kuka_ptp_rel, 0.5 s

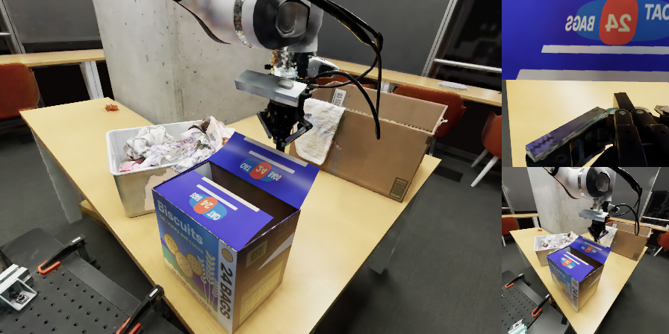R joints -22 32 6 -83 -4 115 -9, 676 -207 270, 0 0 -100, 11 99 0, 0. Camera 170 -432 549, 74 44 -52, 54 -84 6

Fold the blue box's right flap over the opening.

PTP_REL {A1 -1.08, A2 -10.99, A3 -0.12, A4 -12.66, A5 1.00, A6 1.82, A7 -1.21}
GRIP(0.2)
